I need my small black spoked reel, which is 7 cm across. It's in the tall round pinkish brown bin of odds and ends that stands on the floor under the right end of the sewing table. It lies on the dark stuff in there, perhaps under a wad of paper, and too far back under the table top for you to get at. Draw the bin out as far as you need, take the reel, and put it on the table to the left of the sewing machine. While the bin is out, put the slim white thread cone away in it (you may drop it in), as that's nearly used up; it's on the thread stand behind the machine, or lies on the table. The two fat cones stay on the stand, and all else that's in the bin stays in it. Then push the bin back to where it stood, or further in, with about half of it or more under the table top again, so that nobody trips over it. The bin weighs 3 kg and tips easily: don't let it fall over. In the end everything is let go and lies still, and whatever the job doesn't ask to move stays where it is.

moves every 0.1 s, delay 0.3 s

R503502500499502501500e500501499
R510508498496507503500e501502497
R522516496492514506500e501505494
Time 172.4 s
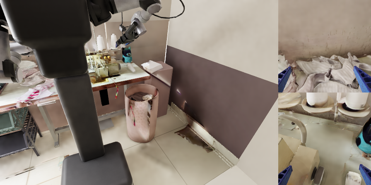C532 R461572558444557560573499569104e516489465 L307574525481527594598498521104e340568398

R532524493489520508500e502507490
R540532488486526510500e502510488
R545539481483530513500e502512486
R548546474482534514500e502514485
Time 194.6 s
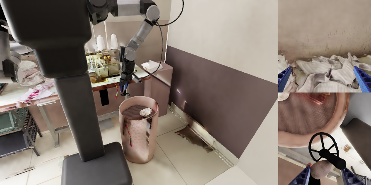C532 R471633470488599494459489410048e515504478 L307574525481527594598498521104e340568398

R493491498499497501490
hold
hold
hold
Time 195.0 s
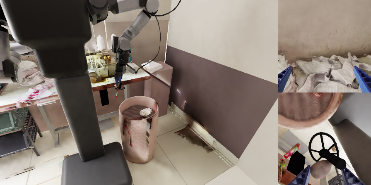C532 R464620468490599491476489404048e513496482 L307574525481527594598498521104e340568398

hold
R497500500501500501490e500501500
R489501502501499503490e501505500
R478502505501497506490e501511500
R465502508502496509490e500516501
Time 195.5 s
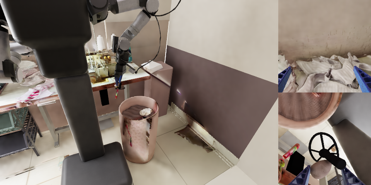C532 R464620468490599491476489404048e513496483 L307574525481527594598498521104e340568398

R455501510503495511490e499521503
R445498510503492514490e497525506
R437495510504490516490e494528509
R431492509504488517490e491531514
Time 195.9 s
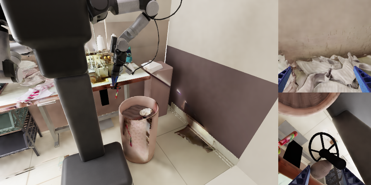C532 R453621470481598493482489402048e513501483 L307574525481527594598498521104e340568398

R426487506505485519490e486532518
R424482503506483519490e482531523
R425477497506481519490e476530527
R427473491506479519490e471526531
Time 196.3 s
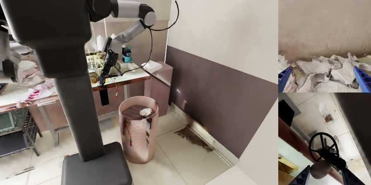C532 R423618474457590493503493400048e509513489 L307574525481527594598498521104e340568398

R433471485507477518490e466522533
R440471480508475517490e462517534
R448471475509475515490e459511534
R458474472509475513490e456505533
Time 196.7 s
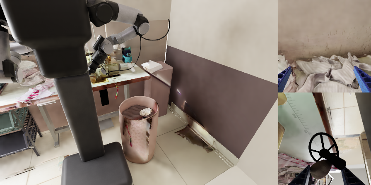C532 R394607471438577485532507406048e498524500 L307574525481527594598498521104e340568398

R468477470509474512490e456499531
R476481471509476510490e457494527
R484486474509478508490e459491523
R490490476509479507490e463489519
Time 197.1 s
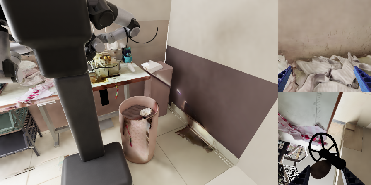C532 R376597459432567469560527425048e481527513 L307574525481527594598498521104e340568398

R495494481508483505490e467488515
R498496484506486504490e473489511
R500498488505489503490e481492507
R500500494503494501490e488495504
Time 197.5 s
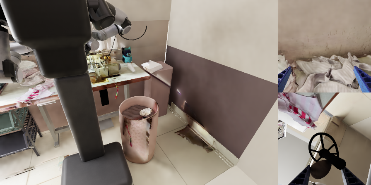C532 R372592450436565459575542449048e467524521 L307574525481527594598498521104e340568398

R500500497e495498502
hold
hold
hold
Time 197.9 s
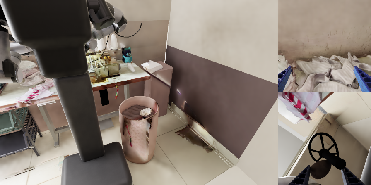C532 R371592447439565455579546459048e461521523 L307574525481527594598498521104e340568398

hold
R499501500e499501500
R496504504501502499490e497504499
R490510509503504497490e495509498
R485514513504507496490e492515496
R481516516505509495490e490519495
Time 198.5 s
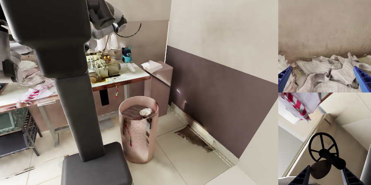C532 R371592447439566456579545458048e460522523 L307574525481527594598498521104e340568398

R479517520505512493490e489522493
R477517523505514493490e487524490
R477517526504516492490e487526488
R478517528504518491490e486528485
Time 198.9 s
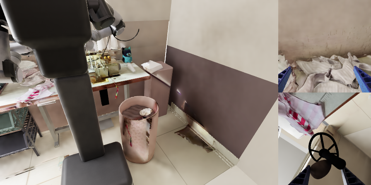C532 R365600454440574469577541451048e456529521 L307574525481527594598498521104e340568398

R481515529503521489490e485529483
R486514528501522488490e485529481
R492512527500523488490e486527479
R499512525499523487490e487526477
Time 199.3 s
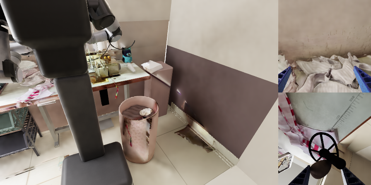C532 R357607465446584489568535435048e450540515 L307574525481527594598498521104e340568398

R505510519498523486490e487525476
R510509515496522485490e487522475
R514507510495521485490e488519476
R518506507495519486490e490517478
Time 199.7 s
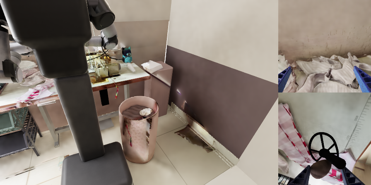C532 R356612474460592502551524418048e445549508 L307574525481527594598498521104e340568398

R519505502494516487490e492514479
R519504499494514488490e492511482
R516502498495512490490e493509485
R512501497496508492490e495506488
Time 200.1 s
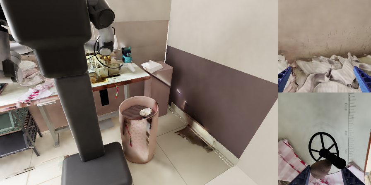C532 R364615478484599504528508404048e440557498 L307574525481527594598498521104e340568398

R507500498497505495490e497504493
R503500499499502498490e499501497
hold
hold
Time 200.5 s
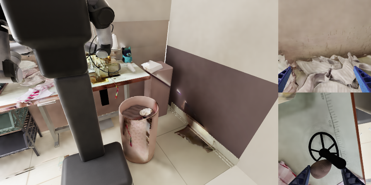C532 R369616477495600500517501401048e438560493 L307574525481527594598498521104e340568398

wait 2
R499507500e502503495
R499519500e504508487
R501523499e505509485
R502513498e503505492
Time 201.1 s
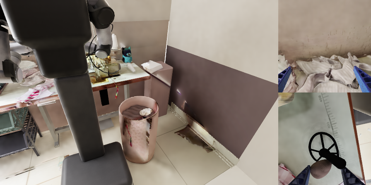C532 R369616477496600500516500401048e437561492 L307574525481527594598498521104e340568398

R501504499
hold
hold
hold
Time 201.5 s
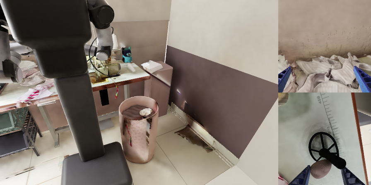C532 R369622477496600499515500401048e439563488 L307574525481527594598498521104e340568398

R500500500501500500533
R500500500501500499533
R500500500500500499528
R499500500500500500509
